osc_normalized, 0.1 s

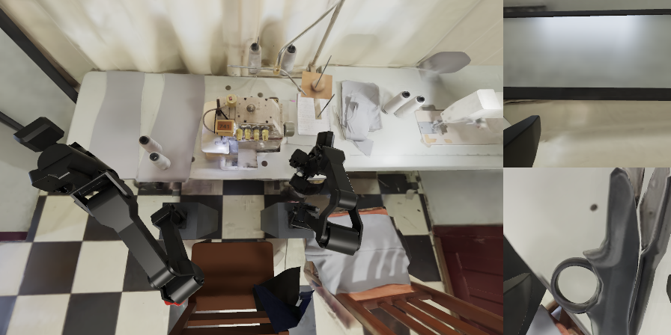R 194 -262 15, 7 9 -99, 80 -60 0, 72. L 187 443 351, 54 83 -11, 21 -1 98, 71. Camera -3 -11 812, 26 -5 -96, 0 -100 5

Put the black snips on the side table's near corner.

[-0.002, 0.001, -0.003, 0.000, 0.000, 0.000, -0.69, 0.000, 0.000, 0.000, 0.000, 0.000, 0.000, -0.65]
